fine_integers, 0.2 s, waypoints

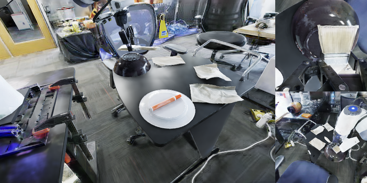R 498 235 101, 17 -15 -97, 52 85 -4, 52. Camera 331 -418 343, 21 76 -62, 95 -32 -7
49834,23495,10147,7935,28221,-1503,5164

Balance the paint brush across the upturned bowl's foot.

45632,23945,9429,7943,28033,-1052,1134
